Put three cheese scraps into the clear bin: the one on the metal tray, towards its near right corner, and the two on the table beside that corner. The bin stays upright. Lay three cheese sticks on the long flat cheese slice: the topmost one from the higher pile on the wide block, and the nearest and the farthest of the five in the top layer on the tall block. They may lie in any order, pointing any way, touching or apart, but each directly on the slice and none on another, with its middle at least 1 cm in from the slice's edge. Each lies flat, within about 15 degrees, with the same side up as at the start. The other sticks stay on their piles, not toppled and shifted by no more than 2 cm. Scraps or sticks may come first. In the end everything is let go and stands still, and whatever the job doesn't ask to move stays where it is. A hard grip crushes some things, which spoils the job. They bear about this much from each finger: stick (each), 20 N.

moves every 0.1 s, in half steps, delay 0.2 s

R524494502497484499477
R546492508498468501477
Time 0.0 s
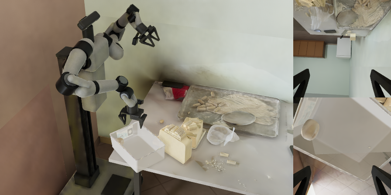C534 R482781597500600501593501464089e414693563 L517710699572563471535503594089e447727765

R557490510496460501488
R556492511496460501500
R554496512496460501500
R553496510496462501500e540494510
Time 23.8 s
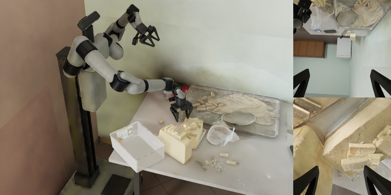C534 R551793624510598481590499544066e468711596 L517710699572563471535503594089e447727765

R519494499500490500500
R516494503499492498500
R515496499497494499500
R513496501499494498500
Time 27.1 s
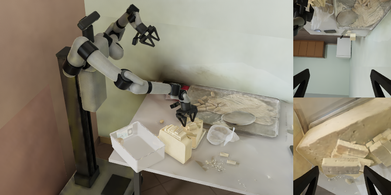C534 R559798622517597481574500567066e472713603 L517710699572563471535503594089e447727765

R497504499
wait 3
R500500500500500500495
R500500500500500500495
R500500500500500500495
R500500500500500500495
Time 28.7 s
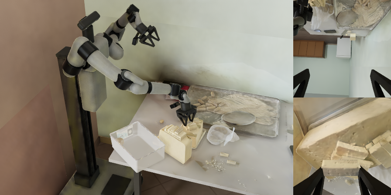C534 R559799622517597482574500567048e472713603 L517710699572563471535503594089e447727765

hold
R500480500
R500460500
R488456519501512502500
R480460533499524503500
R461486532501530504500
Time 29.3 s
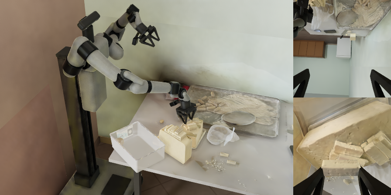C534 R559795624517597484575498566048e472712602 L517710699572563471535503594089e447727765

R453502518503534503500
R446512499502538506500
R445514495502538506500
R441520508502536506500
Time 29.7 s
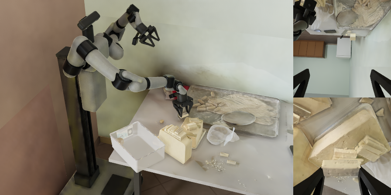C534 R554791632515598484586496552048e470711599 L517710699572563471535503594089e447727765

R444522511503536507500
R450526508505536507500
R453528507505536507500
R456550508505530507500
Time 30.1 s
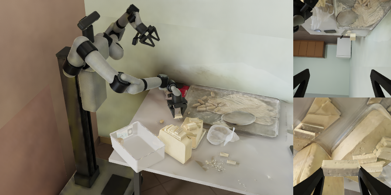C534 R544793632508598483597496523048e468713596 L517710699572563471535503594089e447727765

R459566511502522506500
R461572515501516504500
R475568512503514501500
R487560505501512502500
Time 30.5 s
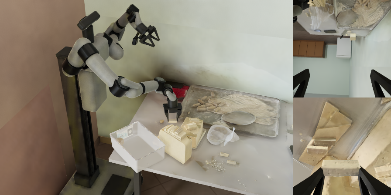C534 R537803633502599485600498503048e467720597 L517710699572563471535503594089e447727765

R491552504501510502500
R496538506500508500500
R498528505500508500500
R499518503
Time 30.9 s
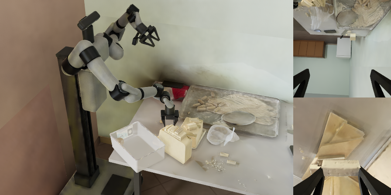C534 R534815634500599486600500496048e466727600 L517710699572563471535503594089e447727765

R500514500
R502514499
R502514499
R501514502
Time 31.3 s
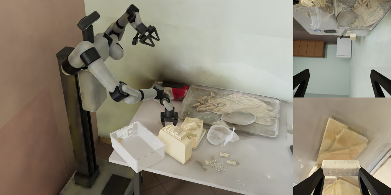C534 R533819634499599486600500493048e466730602 L517710699572563471535503594089e447727765

R501510504
R501510504
R501510502
R501510502
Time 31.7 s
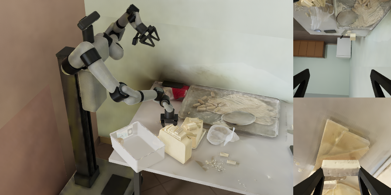C534 R533822634499599485600500492048e466731603 L517710699572563471535503594089e447727765

R501506502
hold
hold
hold
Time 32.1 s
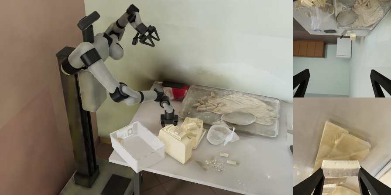C534 R533823634499599485600500492048e466732604 L517710699572563471535503594089e447727765

R500502500500500500519
R500502500500500500519
R500500500500500500512
hold
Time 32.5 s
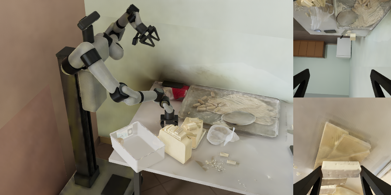C534 R533823634499599486600500492059e466732604 L517710699572563471535503594089e447727765

hold
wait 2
R500470500
R500440500
R494408496
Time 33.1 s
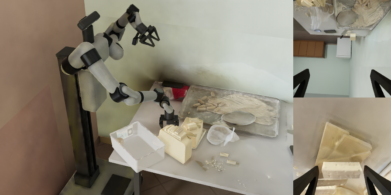C534 R533823635500599486600499493066e466731603 L517710699572563471535503594089e447727765

R484396487
R477394479
R477394472
R462408450
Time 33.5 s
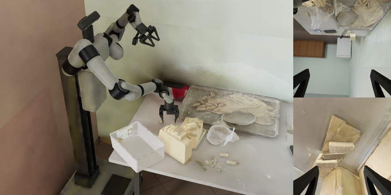C534 R533804636502599487600498494066e466722597 L517710699572563471535503594089e447727765

R452420430497502503500
R449448421498502505500
R451470422
R453478432500500504500
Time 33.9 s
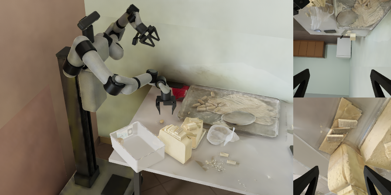C534 R527786628503599487600497495066e461709586 L517710699572563471535503594089e447727765

R469488458
R471486458
R464482451
R458478435498498501500
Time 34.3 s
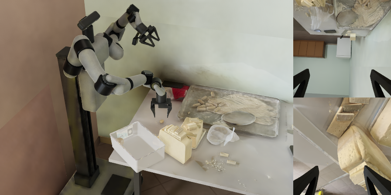C534 R520782617501599486600499495066e452703577 L517710699572563471535503594089e447727765

R473486452
R473486457
R465482453
R458478435501500502500
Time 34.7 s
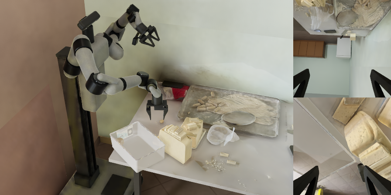C534 R514778608501599485600498496066e443698571 L517710699572563471535503594089e447727765

R474484454
R474484459
R466480455
R460474434500500500500
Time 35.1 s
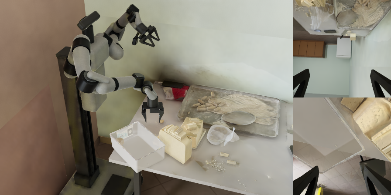C534 R508775598500599486600499498066e433693568 L517710699572563471535503594089e447727765

R476482454
R474484461
R467480457
R459474437500500500500
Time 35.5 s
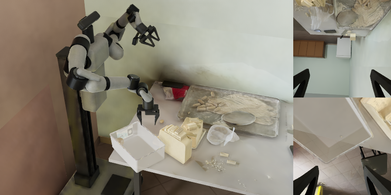C534 R502772589501599486600499499066e423688566 L517710699572563471535503594089e447727765

R476482454
R474482461
R468480456
R462476440498502501500
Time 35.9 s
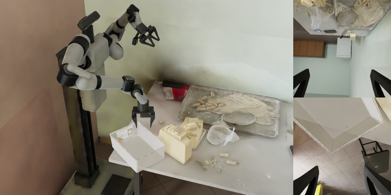C534 R496769580501599485600499499066e415684565 L517710699572563471535503594089e447727765

R475482458
R479486467
R481486467502500499500
R480486465
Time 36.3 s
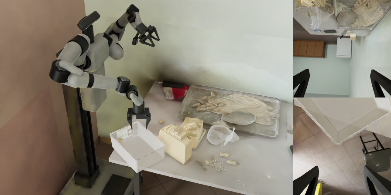C534 R490766572500599486600500501066e407679567 L517710699572563471535503594089e447727765

R483488468
R486490480
R489492483
R492492484
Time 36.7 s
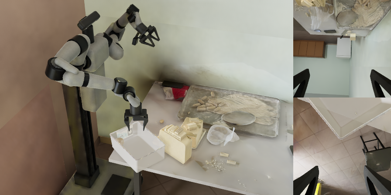C534 R487764567501599486600500502066e403678567 L517710699572563471535503594089e447727765

R492494486
R492492486
R493492488
R495492487499500498500
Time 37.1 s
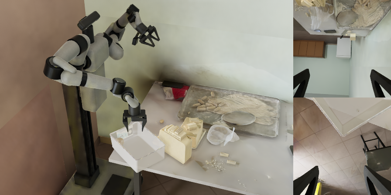C534 R486763565501599486600500502066e401677568 L517710699572563471535503594089e447727765

R496494489
R496496491
R498496494
R499496496
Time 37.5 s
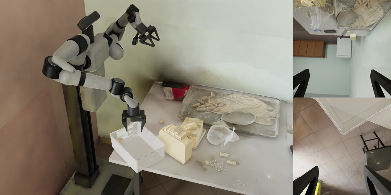C534 R485762564501599486600499503066e400676569 L517710699572563471535503594089e447727765

R499498496
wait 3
L503500501e500500500
L508498503498498501500e502502499
L514494508494496500500e504504499
L525492514490496502500e506506500
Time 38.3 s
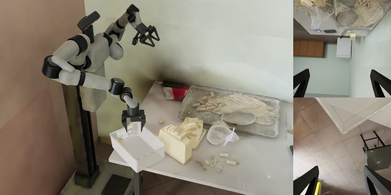C534 R485762563501599486600499503066e400676569 L517710699572563471535504594089e447727765

L533488520485494501500e508506499
L539488524484492502500e510508498
L544488526482490503500e514508497
L553486531480488503500e518508497
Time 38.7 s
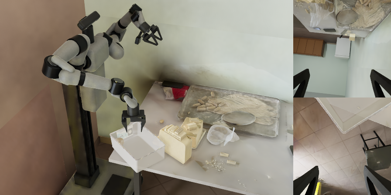C534 R485762563501599486600499503066e400676569 L521709701571563469533509594089e448728765

L556488534480488503500e520510497
L561492537478488504500e521512494
L566496539476488505500e523512493
L571502541474486505500e525512493
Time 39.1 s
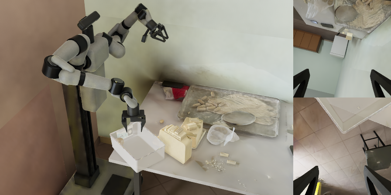C534 R485762563501599486600499502066e400676569 L533708708571562466524524594089e452730765

L575508540474486505500e527514492
L576518537473486508500e529514491
L577526535474486510500e532512488
L578534530476488511500e534512487
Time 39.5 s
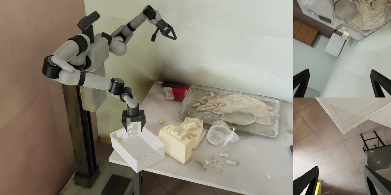C534 R485762563501599486600499502066e400676569 L546711715571560462515539591089e456732763

L579544523478488510500e537510486
L578550515479490512500e539510483
L574562504482492513500e540508481
L573568494483492513500e541508478
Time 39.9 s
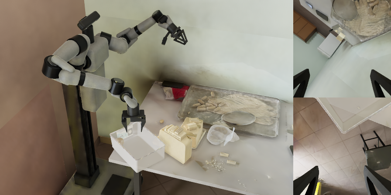C534 R485762563501599486600499502066e400676569 L564722721567561458501556583089e464735760

L567574479486496514500e542506475
L561580468490498514500e544502475
L553580459495500515500e543500473
L544584447497502514500e542496471
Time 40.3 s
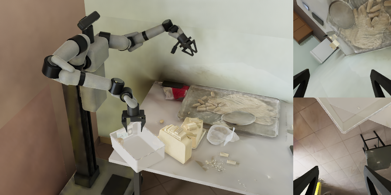C534 R485762563501599486600499502066e400676569 L577738720562564455491563577089e471736757

L537586439499504513500e542494469
L526586434503508514500e542492469
L518582429509510512500e541490467
L508576426510512509500e538488466
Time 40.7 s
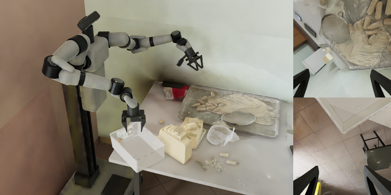C534 R485762563501599486600499502066e400676569 L585762708550573453484561577089e481735750

L500574427511516507500e537484467
L494576434515516507500e535482468
L487568438519518504500e532480466
L485560444520520501500e530478467
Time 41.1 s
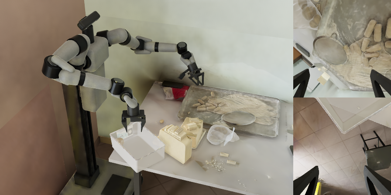C534 R485762563501599486600499502066e400676569 L584782693538581456487552584089e488733744

L482556453522522500500e528478468
L481550462521522499500e527476469
L481544467520522497500e523476470
L481538479522522496500e520476473
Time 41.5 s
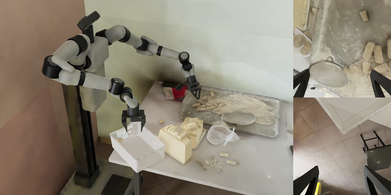C534 R485762563501599486600499502066e400676569 L579798683529589464499538593089e494729738

L484534487522522496500e518478474
L486528492521522494500e516478475
L490522497521522494500e515478477
L492516501519520495500e511480479
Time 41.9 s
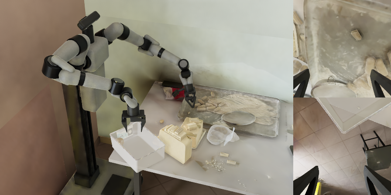C534 R485762563501599486600499502066e400676569 L573808681525594476515521597089e497725732

L495512504517518494500e510482481
L498510505513516495500e507484485
L500506506511514496500e508486486
L502502506509510496500e505488490
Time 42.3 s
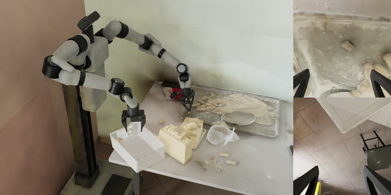C534 R485762563501599486600499502066e400676569 L570813682525596485527508596089e499721729

L503500501507508497500e503492492
L503498497503506497500e502494495
L500498496e501496497
L503498497
